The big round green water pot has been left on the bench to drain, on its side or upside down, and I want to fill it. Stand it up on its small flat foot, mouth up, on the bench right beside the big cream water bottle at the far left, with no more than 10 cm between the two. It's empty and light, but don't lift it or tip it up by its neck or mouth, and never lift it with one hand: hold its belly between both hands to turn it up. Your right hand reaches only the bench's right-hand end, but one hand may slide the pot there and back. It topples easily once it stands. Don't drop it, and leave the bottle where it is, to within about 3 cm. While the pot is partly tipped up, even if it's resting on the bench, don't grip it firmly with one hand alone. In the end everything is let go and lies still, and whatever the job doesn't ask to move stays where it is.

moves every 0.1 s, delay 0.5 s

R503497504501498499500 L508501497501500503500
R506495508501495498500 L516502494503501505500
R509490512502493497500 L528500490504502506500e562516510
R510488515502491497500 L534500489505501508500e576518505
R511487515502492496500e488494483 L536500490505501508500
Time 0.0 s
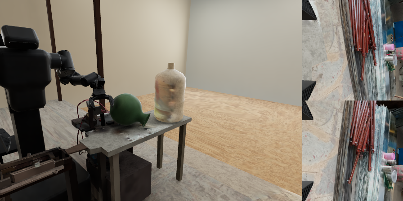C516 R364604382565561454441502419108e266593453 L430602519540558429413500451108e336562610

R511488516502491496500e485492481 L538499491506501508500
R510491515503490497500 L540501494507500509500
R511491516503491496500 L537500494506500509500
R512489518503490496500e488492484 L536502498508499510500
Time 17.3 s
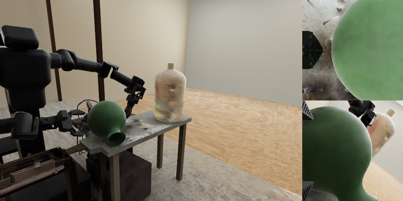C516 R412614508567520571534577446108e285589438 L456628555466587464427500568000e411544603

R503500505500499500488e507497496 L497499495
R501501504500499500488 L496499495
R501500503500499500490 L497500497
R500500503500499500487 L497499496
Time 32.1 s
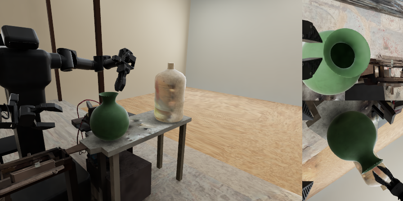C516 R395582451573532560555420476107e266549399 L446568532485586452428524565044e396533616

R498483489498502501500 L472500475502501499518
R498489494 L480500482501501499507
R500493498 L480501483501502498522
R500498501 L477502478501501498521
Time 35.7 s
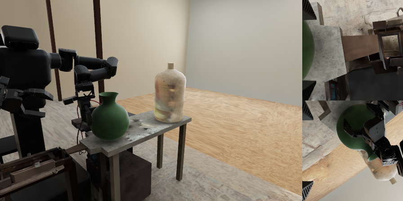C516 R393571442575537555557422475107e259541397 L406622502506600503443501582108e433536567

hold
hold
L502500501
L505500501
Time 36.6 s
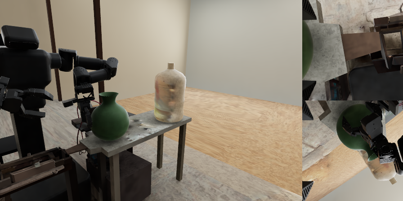C516 R393571442575537555557422475107e259541397 L407624502507600505444500583108e433536567

L526500520
L530500522500497500500
L530500522
L521500515
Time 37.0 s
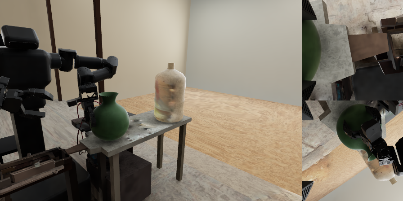C516 R393571442575537555557422475107e259541397 L413624506507600505444500583108e431534574

L521500514500498499500
L525499518500498500500
L522499515
L522499514
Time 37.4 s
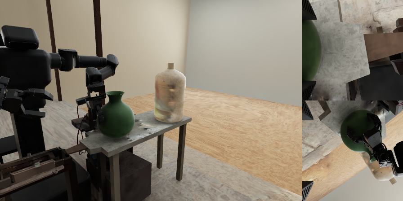C516 R393571442575537555557422475107e259541397 L424624514506600505442500582108e427532586

L526499518500499499500
L524499515500497498500
L522499514
L526499517500498500500
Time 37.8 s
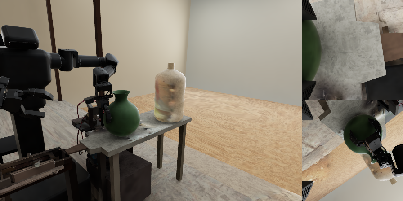C516 R393571443575537555557422475107e259541397 L432624521506600506440499580108e422530594

L523498515500497499500
L522498514500498500500
L526499518499498500500
L524499515499497499500
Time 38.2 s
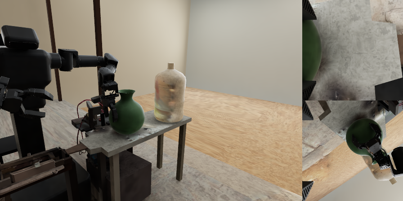C516 R393571443575537555557422475107e259541397 L439624526506600505440499580108e418530599

L522499515e498493502
L525498517500499500500e499493501
L520499516
L515500513
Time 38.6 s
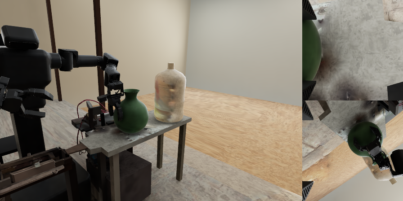C516 R393571443575537555557422475107e259541397 L449624533506600506438499578108e416529601

L517500513
L520500516
L517499514
L508499506
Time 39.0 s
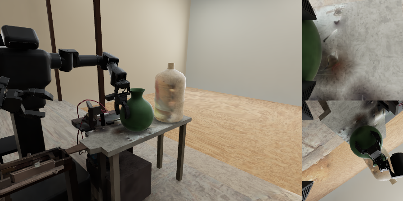C516 R393571443575537555557422475107e259541397 L458624539507600506436500577108e415528603

L502499499
L490495489
L480491481
L473479474
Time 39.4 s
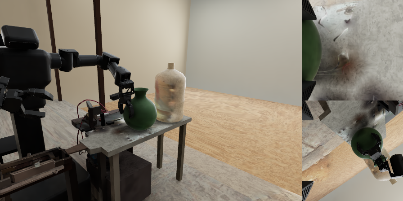C516 R393571443575537555557422475107e259541397 L463624545506600506436499577108e415527603

L471469472
L474465472
L476465474
L483475481
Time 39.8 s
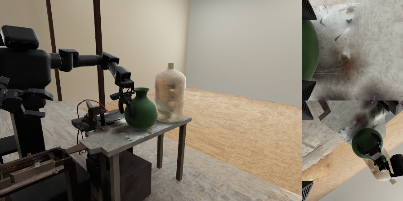C516 R393571443575537555557422475107e259541397 L458622541506600507435499576108e414527603

L490484487
L496493495
L499497496
L500499498
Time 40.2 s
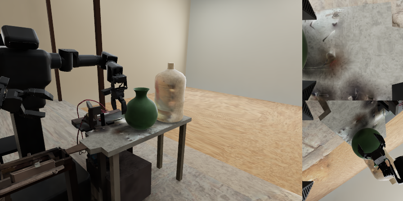C516 R393571443575537555557422475107e259541397 L448609532506600507435499576108e414527603

L500499498
L500499499
L500499499
hold
